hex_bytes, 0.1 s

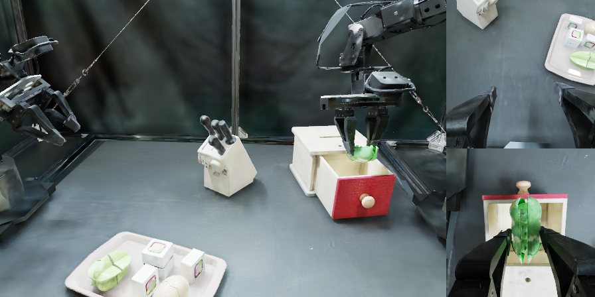R 267 282 646, 5 95 -32, -99 0 -14, 30. L -285 235 619, 76 65 1, 2 -1 -100, 69. Camera 416, 0 40 92, 100 0 0

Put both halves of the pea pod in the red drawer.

7937F683E8047E77FCB9D800800800800800800000
